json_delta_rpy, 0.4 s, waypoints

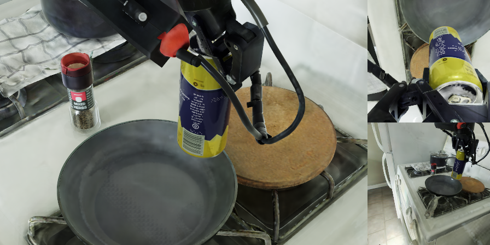R 623 -113 222, 24 -2 -97, 23 97 3, 58. Camera 234 -371 597, 57 43 -69, 60 -80 0

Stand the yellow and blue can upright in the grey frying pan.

{"arm": {"position": {"x": -55.1, "y": 31.2, "z": -30.9}, "rotation": {"roll": -2.2, "pitch": -0.9, "yaw": -1.5}, "grip": 0.20}}
